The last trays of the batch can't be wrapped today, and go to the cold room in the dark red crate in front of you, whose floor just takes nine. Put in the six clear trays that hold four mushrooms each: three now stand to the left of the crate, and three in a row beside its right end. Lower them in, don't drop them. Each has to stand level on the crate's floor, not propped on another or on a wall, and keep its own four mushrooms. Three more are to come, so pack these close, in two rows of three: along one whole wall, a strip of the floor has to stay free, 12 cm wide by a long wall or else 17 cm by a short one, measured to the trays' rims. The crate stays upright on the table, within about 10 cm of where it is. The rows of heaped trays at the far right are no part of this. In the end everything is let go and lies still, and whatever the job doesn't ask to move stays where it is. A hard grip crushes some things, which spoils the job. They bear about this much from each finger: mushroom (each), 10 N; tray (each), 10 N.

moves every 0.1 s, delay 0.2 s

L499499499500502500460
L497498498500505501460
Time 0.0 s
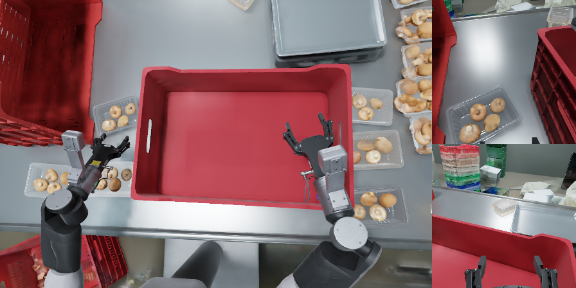C577 R531665295478525594597497524070e516694174 L393704296511562578599502484071e368690171

L492497495500510503468
L489495492500515504487
L482493488501521506500e432456493
L478492485501525508500e427442492
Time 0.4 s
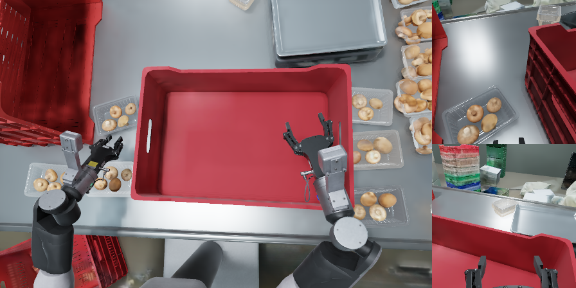C577 R531665295478525594597497524070e516694174 L392704294520563576596503473029e360685170

L472495480501527512500
L473495477501528512500
L473497473502528512500
L473497472503527512500
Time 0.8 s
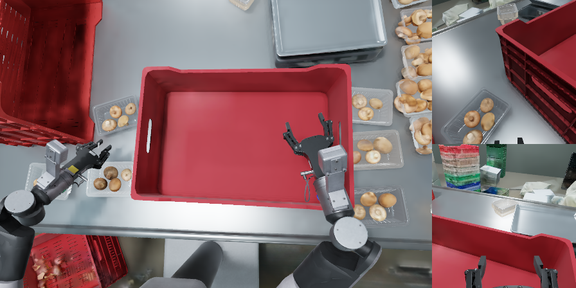C577 R531665295478525594597497524070e516694174 L386699288541563566578513439027e335665167

L473499467503526513500
L474498464505525513500
L475500458507523514500
L476502455508521514500
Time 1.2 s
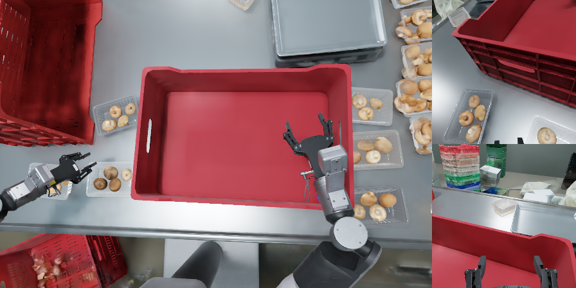C577 R531665295478525594597497524070e516694174 L377697275554568550544528415027e327649161

L480507449510517515500
L483511446512513516500
L493522451509505516500
L499530459507498515500e540493448
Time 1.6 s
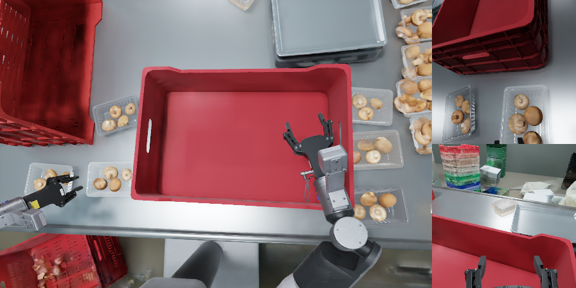C577 R531665295478525594597497524070e516694174 L369698260553573544512545411027e331648149

L509532476503496511500e526494469
L512534488498495508500
L512523500498496504500
L510514503499498502500
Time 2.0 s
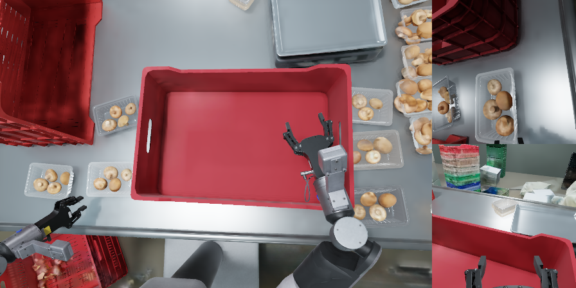C577 R531665295478525594597497524070e516694174 L367711244534579551499555416027e345648130

L505505503
L504501501
hold
hold
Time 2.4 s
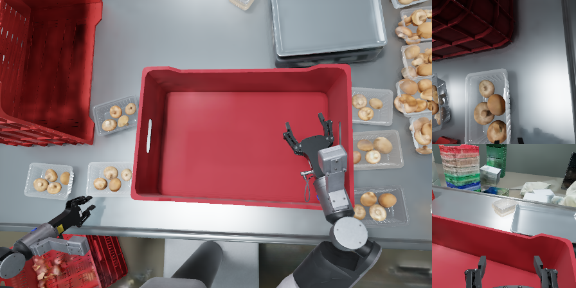C577 R531665295478525594597497524070e516694174 L369716244530581551500553415027e345649130

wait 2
L501502502
L502504504
L504511507
L506517510
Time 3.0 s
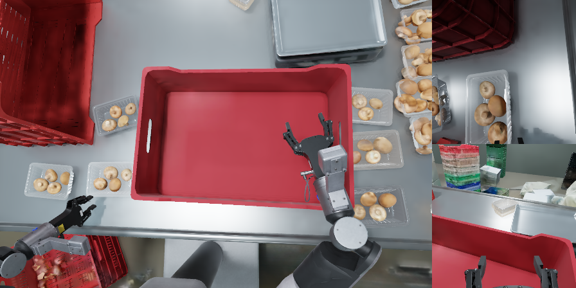C577 R531665295478525594597497524070e516694174 L370716245530581551500554416027e345650131

L507518510
L507517510
L506516508
L505515507
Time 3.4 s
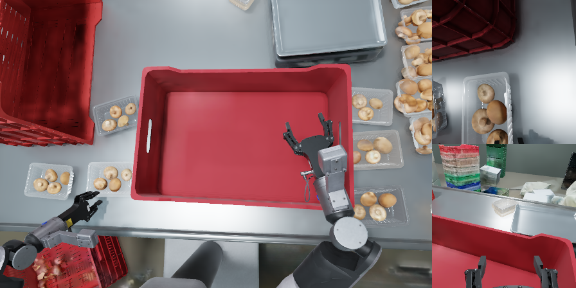C577 R531665295478525594597497524070e516694174 L372722248530581551500554416027e343652135

L504513506
L503511506
L502507504
L501505503
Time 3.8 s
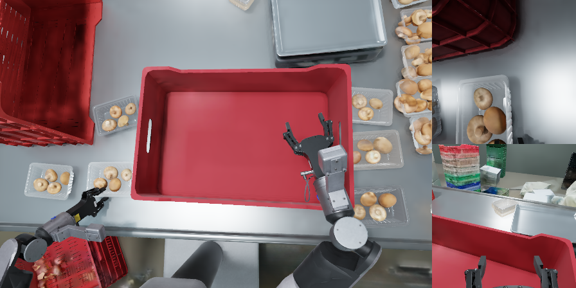C577 R531665295478525594597497524070e516694174 L374727251530581551500554416027e342655139

L500503501
hold
hold
hold
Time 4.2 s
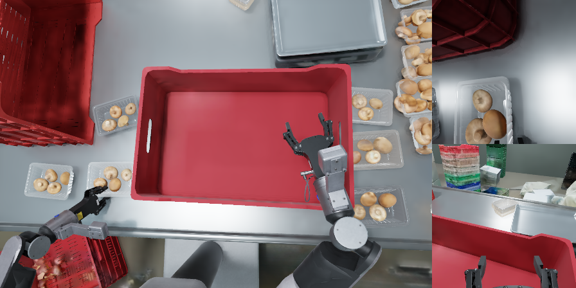C577 R531665295478525594597497524070e516694174 L375729252530580551500554416027e341657140

R503502496500500498460 L499501500499501500481
R506504493499499496460 L499500500499501500481
R515506483498498491468 L500500500500500500489
R523506476497497487487
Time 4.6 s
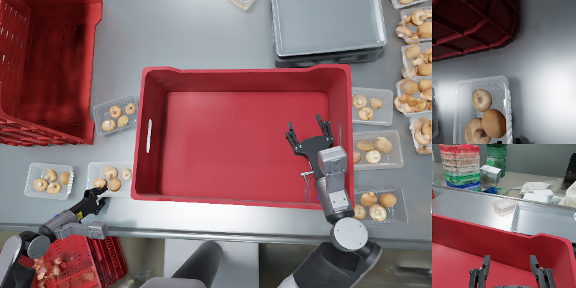C577 R531665294478526594597496524049e517693172 L375729252530581550499553415013e341657141

R533508465496497482500 L500495501
R539508458496496478500 L501491502
R542509453495496476500 L501480507
R543509452495496476500 L502472511
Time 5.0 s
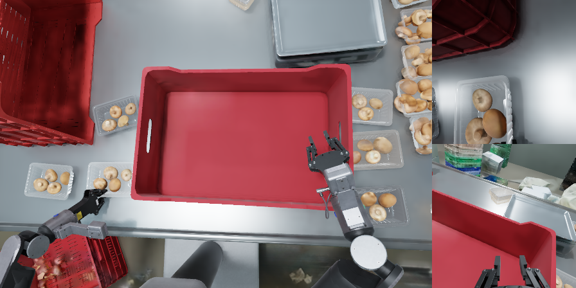C577 R541667283479533592593477530027e525689163 L375729252530581550500553415007e341657141

R543510452496495476500e517471450 L504459521501499500500
R544512452496495478500e513468450 L506451527
R544518452495495479500 L509443535
R542518453496495480500 L511441539502500501500
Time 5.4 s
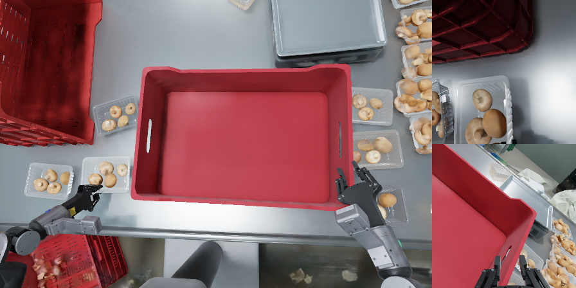C577 R557669265485543589577449538027e531681146 L376717257530582549502551414007e338656146

R541521454497494482500e499473466 L515440540
R540523454497493484500e502469467 L519442539e469469560
R537530454495491485500 L521449535e471455558
R535532458495490487500 L518456532501502502500
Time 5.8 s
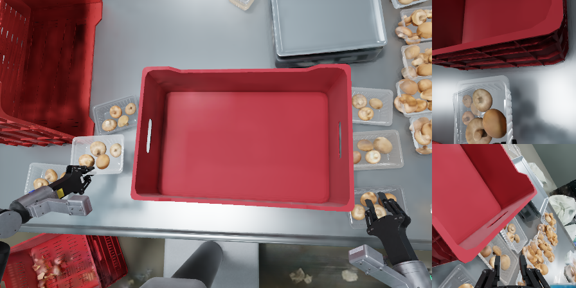C577 R572676247489549587555431546027e532671133 L382695271531581550503551414007e329654163

R531538462494487488500e517473488 L516465525
R528542465492485489500e524468491 L510470522502501502500
R520551469487482490500 L516471520502502501500
R516552475487481490500 L523469521502503500500
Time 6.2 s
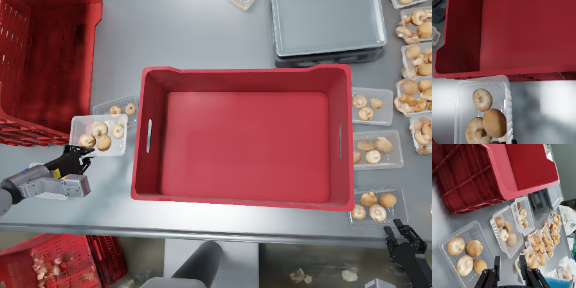C577 R584686233486554583534424556027e535664127 L389681280531582549501551414007e321638182

R509545485488482491500e528483513 L533466523502504499500e515513548
R506538491489485492500e524484513 L537466523502504499500e517504552
R501527494492489495500 L542468523502505500500
R500516497495493497500 L548470522501506499500
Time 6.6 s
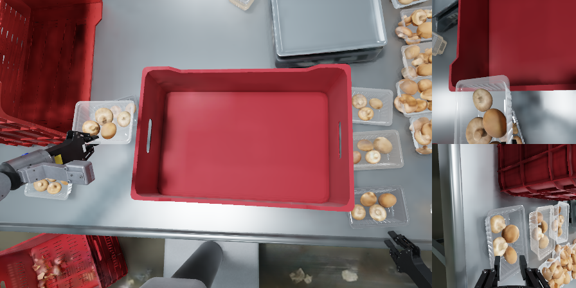C577 R590708222475572565503434575027e546656130 L399670288532582547497551414007e327644200

R500508500498496498500 L559479520501507499500
R500504501e506492501 L563486520501507500500
R500502500e505490499 L567502517500507501500
R500503497 L566512516500505501500e538492540
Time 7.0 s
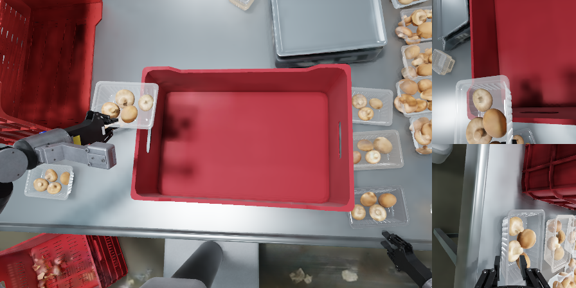C577 R590714221472577558493438578027e550654133 L419661297536582545491552415007e337643220

R500502498 L564527511500503500500e536496531
L557534511
L552545508
Re504492499 L550550507499500501500
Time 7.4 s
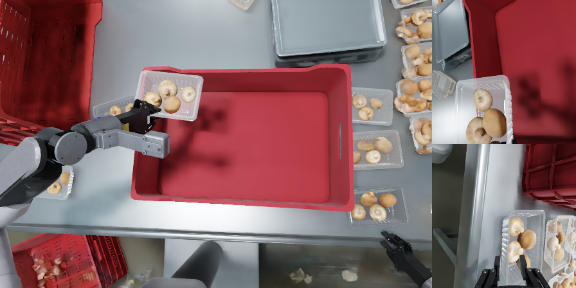C577 R590715221472577558493439579027e551652132 L444668303538581545486553416007e352642236

Re504491499 L545556505499498501500e538520510
R500501498 L543558505499497501500e538522506
L537561504499496501500
L536563504499496500500
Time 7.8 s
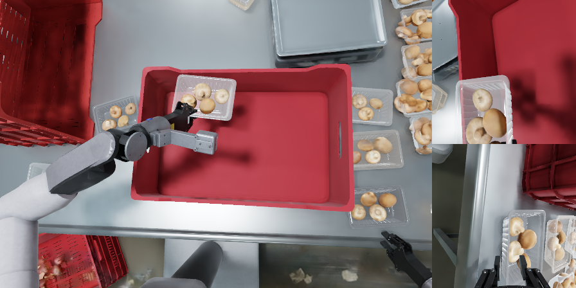C577 R590715221472577557493439579027e552650132 L463687308537581546488553416007e368650241

L531560502498496500500
L527555501498496501500
Re505490499 L520544501499496501500
Re505489499 L516536500499497500500
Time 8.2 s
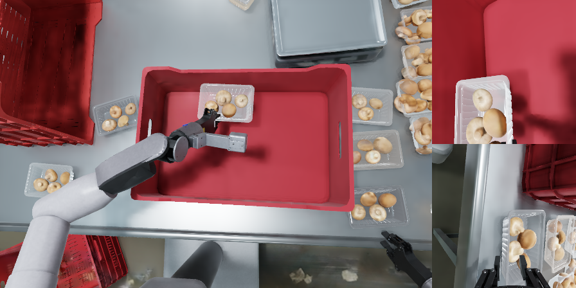C577 R590715221472577558493439579027e552650132 L476710310533581548493553416007e382660239

R500502498 L510524501
L507516500500499500500
L503506501
L502502499
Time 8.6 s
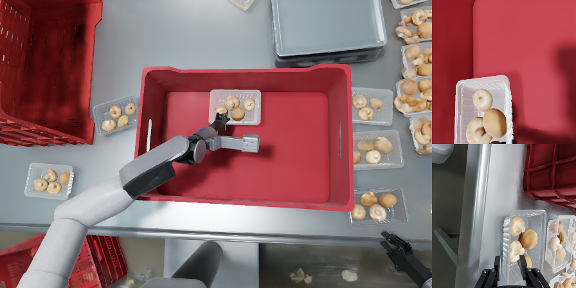C577 R590715221472577557493439579027e553648132 L482722311531582549495552415007e391665237

hold
hold
hold
hold
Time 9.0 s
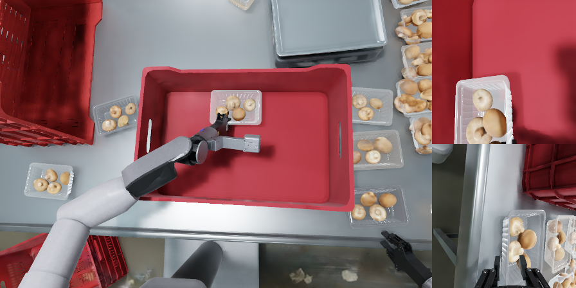C577 R590715221472577557493439579027e553647132 L482724311531581549496553415007e392666236

R499503502 L501501500
R498506504 L501503501
R495511511500501500500 L500506502
R494516515500503500500e502505505 L500509502
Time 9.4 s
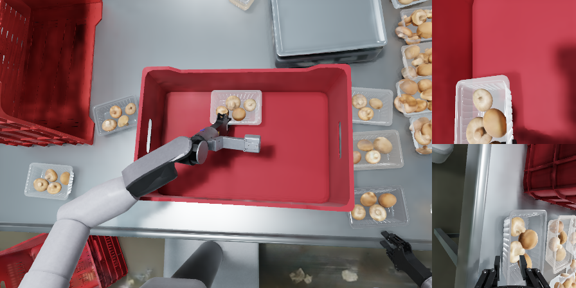C577 R590716221472577557493439579027e553648132 L483724311531581549496553415007e392666236

R491517517e503505506 L500509504
R491518514 L501507506
R492515513 L500504506
R495513512 L500501504
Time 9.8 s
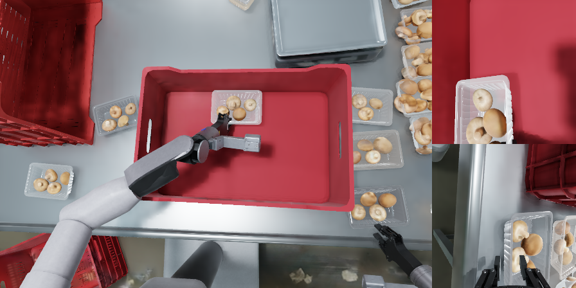C577 R588723226474578557495440580027e553650134 L483727312531581549495553415007e394667236

R497508508e505499505 L500500503
R498504505e506493503
R499503500
R499502499 Le499495504
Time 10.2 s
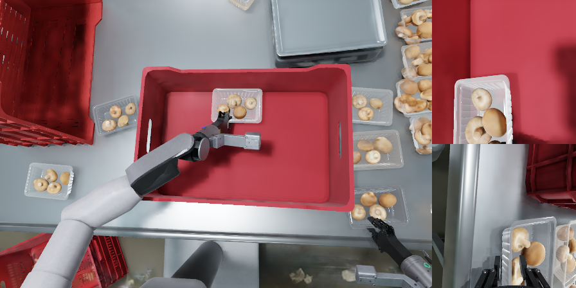C577 R587727230474577558495439579027e554652136 L483728313531581549496553415007e395667236

Le498495504
L497499502
L497500501
hold
